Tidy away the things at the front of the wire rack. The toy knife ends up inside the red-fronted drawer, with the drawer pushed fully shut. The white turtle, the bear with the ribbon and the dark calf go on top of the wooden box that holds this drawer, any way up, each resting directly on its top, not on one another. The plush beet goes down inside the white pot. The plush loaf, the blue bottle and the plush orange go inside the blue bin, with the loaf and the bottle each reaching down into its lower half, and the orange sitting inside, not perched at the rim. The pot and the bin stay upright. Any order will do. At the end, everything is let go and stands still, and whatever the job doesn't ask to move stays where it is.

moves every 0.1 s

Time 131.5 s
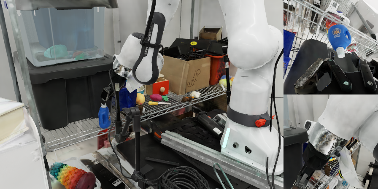C521 R455609506453586520457498410048e539470461

R491510505
R492509504
R492508503
R492507502
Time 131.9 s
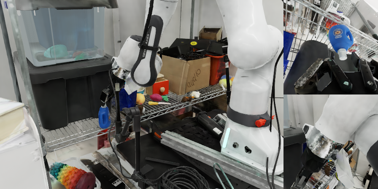C521 R454611508453586520457498410048e537473462

R492507501
R493505501
R494503500
R495501500
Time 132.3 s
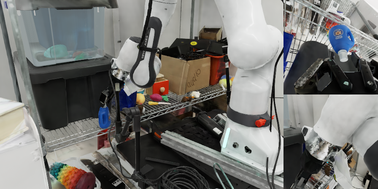C521 R453613508454586520457498410048e536474463

R495500499
R496500499
R496500499
R496500499
R498501500
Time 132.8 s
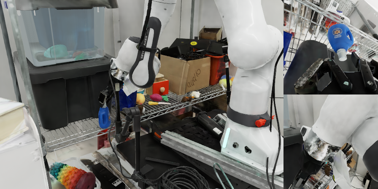C521 R452612507453586520457498410048e536474462

hold
R501501502
R502501502
R502500502
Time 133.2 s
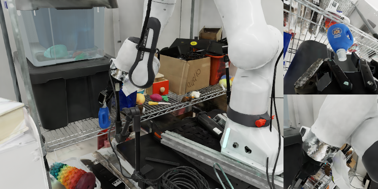C521 R452613508454586520456498410048e535474462

hold
hold
hold
hold
R500499499500500500460
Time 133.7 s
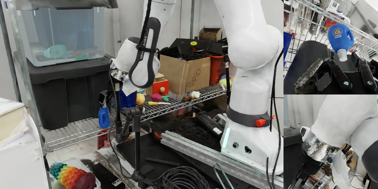C521 R452613508454586520456498410046e535474462

R500499499500500500460
R500499500500500500460
R500498500500500500465
R501498500500500500474
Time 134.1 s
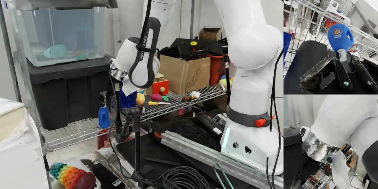C521 R452613508454586520456498410024e535474462

R501499500500500500477
R501499500500500500477
R501499500500500500477
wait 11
R500487500
R500475500
R510466503
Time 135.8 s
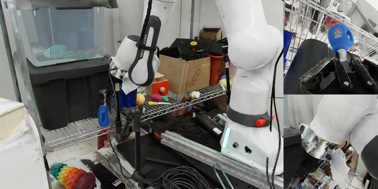C521 R451610509454586521456498410024e538472462

R521462506
R540460512499501500490
R554459517498504500490
R559460520498506500490
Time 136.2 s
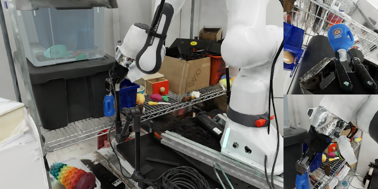C521 R460598514454586521453497412024e551465463

R546469514499505500490
R539472511499504500490
R527479503499503500490
R526476506499504501490
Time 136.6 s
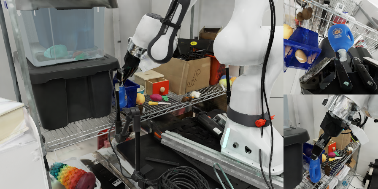C521 R472591519456587523449496414024e566460463

R524477509500504501490
R527474514501504501490
R524476514502503500490
R526472518502503500490
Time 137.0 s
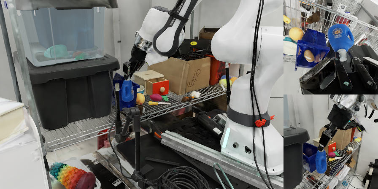C521 R480585524457587525444496417024e576457461

R521474516502503500490
R523469522502504501490
R518472519502504501490
R518465528503503502490
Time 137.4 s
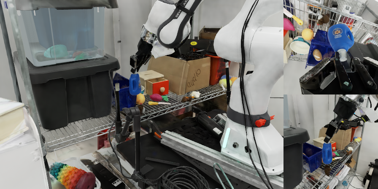C521 R489578529461588528440498420024e584456457

R517458535502503503490
R509463529502501504490
R499468522501500505490
R491475512501498506490
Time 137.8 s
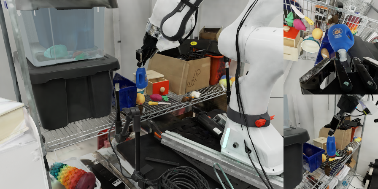C521 R495573536464588530437501422024e590455455

R488480507501498506490
R487481506501498505490
R489482507501498505490
R491484507501499504490
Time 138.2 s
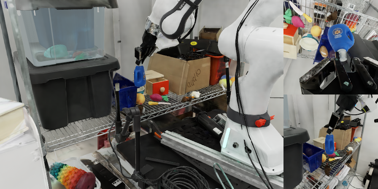C521 R493570536461587530438499421024e591456456

R495489506501499503490
R498495503
hold
hold
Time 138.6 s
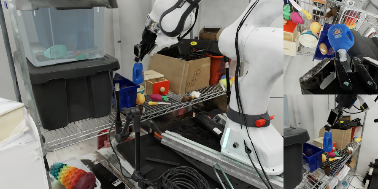C521 R492568538459586530439498421024e593456456

hold
hold
hold
hold
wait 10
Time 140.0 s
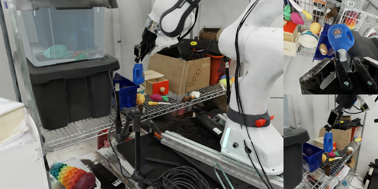C521 R492569537460586530439499421024e593456456

hold
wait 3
R498499501e500501502
R498499505e500501504
R497498511499499500490e498503507
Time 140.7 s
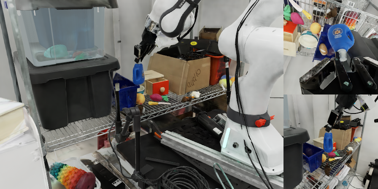C521 R492569537460587530439499421024e592456456

R497498519499497500490e497504511
R497497527500495499490e495506515
R496498532499493497490e494507518
R496501533498492496490e492509521
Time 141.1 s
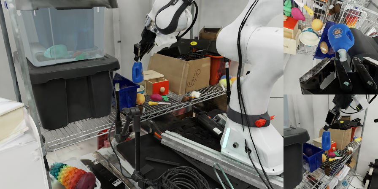C521 R491568544459586528442499419024e590457459

R494504533497490496490e490510524
R492507531496488496490e488512526
R490510529495486497490e486514527
R488513527494485497490e484515529
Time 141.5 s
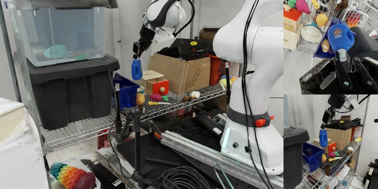C521 R489568554459588525449500414024e584459463

R485516524494484498490e483516529
R483518521494482499490e481517529
R481519518495482500490e479518528
R479519515495481501490e478518527
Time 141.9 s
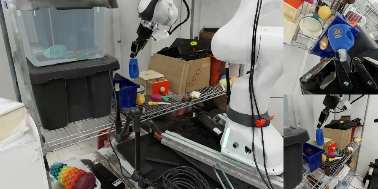C521 R484568562456588519462501408024e578461468

R478518512496482501490e478518525
R478518510496482502490e478517522
R480518508497484502490e480516520
R482518506497485501490e482516519
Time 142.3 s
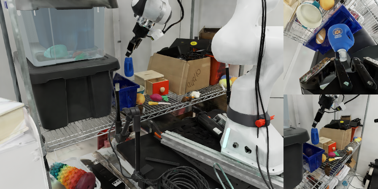C521 R478567566452587514475502403024e571463470

R486519503497488501490e486514517
R491520501496490500490e490513516
R496522498495493499490e494512515
R500523497494495499490
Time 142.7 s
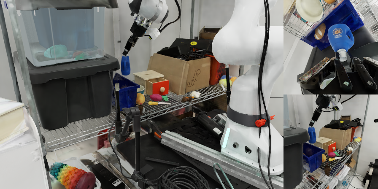C521 R474566567450586513481503402024e568464471

R502524496494496499490
R502525495494496499490
R503525495494496499490
R502521497495497499490
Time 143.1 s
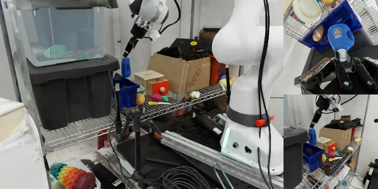C521 R475570566450586509484500401024e568465473

R500514499497498499490
R499506500
hold
R500497499
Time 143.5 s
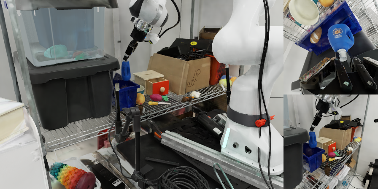C521 R474573566450586506485498401024e568467475

R501497499
R503498499
R503499499
R504499499
R504499499
R503499498
